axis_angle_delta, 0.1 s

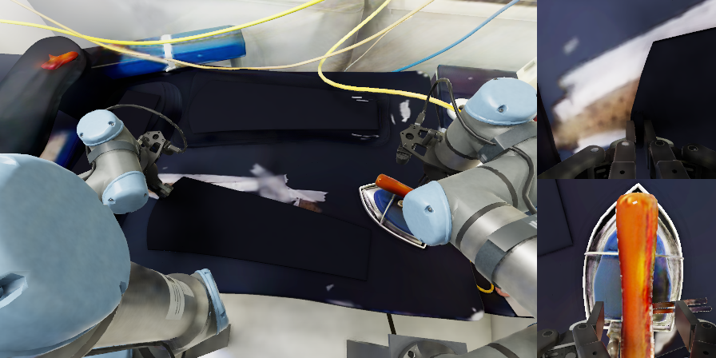R 376 -276 120, -1 -1 -100, 91 -42 -1, 62. L 364 379 22, 0 0 -100, -37 -93 0, 9. Camera 72 1 758, 44 10 -89, 11 -99 -6

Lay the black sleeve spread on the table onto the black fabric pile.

right position: -2.1 1.7 3.2; rotation: 0.02 -0.20 0.98 2.8; gripper: 6.0
left position: 0.0 0.0 0.0; rotation: -0.63 0.17 0.76 0.1; gripper: 0.0
